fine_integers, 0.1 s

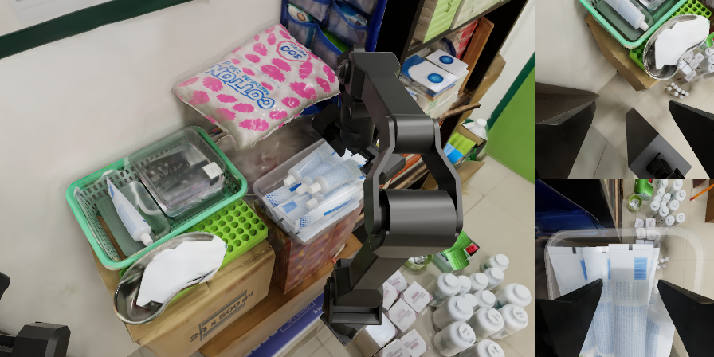R 194 -428 110, 0 -21 -98, -100 2 0, 64. L 212 160 200, 30 -29 -91, -71 -71 0, 86. Camera -60 -5 657, 48 -38 -79, -62 -78 0
19369,-42815,10982,20914,-21317,2222,6424,21190,16034,19994,27003,-11167,5955,8556

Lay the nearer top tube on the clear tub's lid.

19425,-43093,9856,20967,-21280,2170,6427,21197,16019,19989,26982,-11179,5948,8582
